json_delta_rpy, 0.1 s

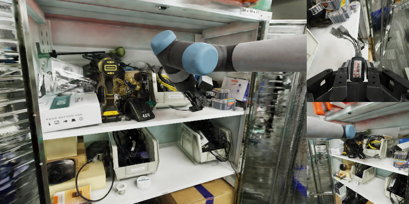R 695 83 381, 22 -64 -74, -97 -7 -23, 27. Camera 152 498 535, 90 -39 -22, -39 -92 2

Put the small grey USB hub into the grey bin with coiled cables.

{"arm": {"position": {"x": 1.1, "y": 0.1, "z": 2.8}, "rotation": {"roll": -0.9, "pitch": -0.2, "yaw": 4.2}, "grip": 0.00}}
